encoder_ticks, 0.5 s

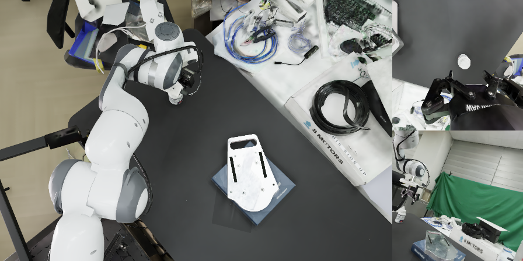R joints 36 51 -4 -71 4 122 8, 633 414 163, 0 0 -100, -40 92 0, 89. Camera 352 -33 1354, 18 21 -96, 76 -65 0
2458,2625,2001,1244,2090,3432,2138,89

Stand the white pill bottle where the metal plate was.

2460,2620,2000,1225,2090,3444,2137,89
